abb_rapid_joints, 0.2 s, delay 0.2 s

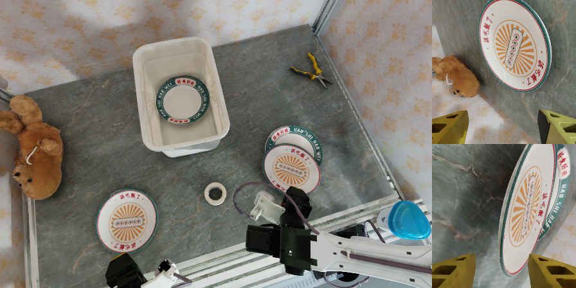R joints 66 80 41 -65 42 16, 165 -206 82, 54 -43 -72, 61 -39 69, 42. L joints -77 55 42 -85 -46 -1, 134 234 155, 69 23 -69, -70 -6 -72, 55. Camera 177 13 753, 29 -9 -95, -29 -96 0
T_ROB_R: MoveAbsJ [65.8,80.2,41.3,-64.8,42.4,15.7], vmax, fine, tool0;
T_ROB_R: g_MoveTo 42.2;
T_ROB_L: MoveAbsJ [-76.7,55.2,42.2,-85.1,-45.5,-0.5], vmax, fine, tool0;
T_ROB_L: g_MoveTo 55.5;

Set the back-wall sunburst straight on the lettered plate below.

T_ROB_R: MoveAbsJ [62.9,81.1,37.6,-55.5,44.8,11.0], vmax, fine, tool0;
T_ROB_R: g_MoveTo 0.0;
T_ROB_L: MoveAbsJ [-76.7,55.2,42.2,-85.0,-45.5,-0.5], vmax, fine, tool0;
T_ROB_L: g_MoveTo 56.2;
